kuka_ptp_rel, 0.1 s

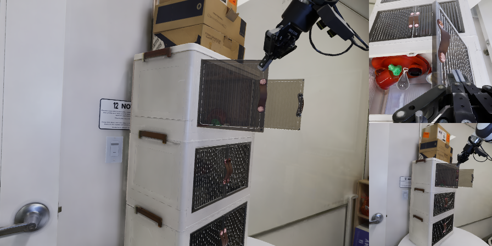R joints 8 -16 -9 -129 5 153 -10, 618 -1 760, 65 5 -76, -8 100 -1, 1. Camera 237 508 613, 82 -57 -3, -56 -82 6

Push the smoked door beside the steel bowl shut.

PTP_REL {A1 -0.09, A2 2.14, A3 -0.90, A4 2.39, A5 1.77, A6 -0.39, A7 -1.82}
GRIP(0.0)
